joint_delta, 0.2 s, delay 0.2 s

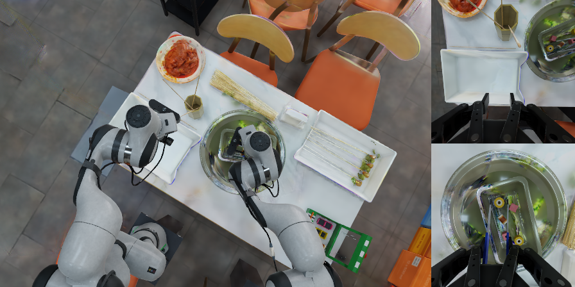R joints 7 37 32 -98 -24 128 -50, 551 100 105, 0 1 -100, 99 15 0, 46. L joints 6 -21 14 -140 6 119 15, 400 431 279, -1 0 -100, 0 -100 0, 45. Camera 352 144 1475, 12 8 -99, 52 -85 0

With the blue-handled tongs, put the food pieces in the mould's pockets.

R509510489495490514507499
